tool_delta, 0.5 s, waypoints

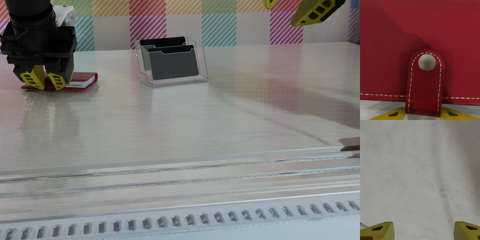R 132 50 626, -55 83 9, 83 53 18, 39. L -201 162 719, -2 85 52, 100 5 -4, 20. Camera 180, 0 30 95, 100 1 0

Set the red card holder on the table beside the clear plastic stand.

R500500500500500500501 L499506502495500500489
